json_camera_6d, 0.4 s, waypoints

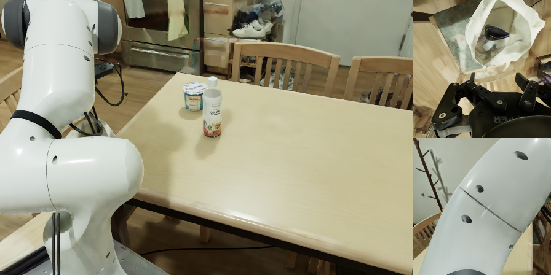R -466 -134 1339, -17 72 68, -61 46 -64, 87. Camera 732, 0 -81 -58
{"arm": {"position": [-0.466, -0.134, 1.339], "rotation": [0.774, 0.520, -0.361, -0.611, 0.462, -0.643], "gripper": 0.087}}

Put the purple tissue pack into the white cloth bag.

{"arm": {"position": [-0.465, -0.131, 1.337], "rotation": [0.775, 0.518, -0.361, -0.609, 0.463, -0.644], "gripper": 0.088}}
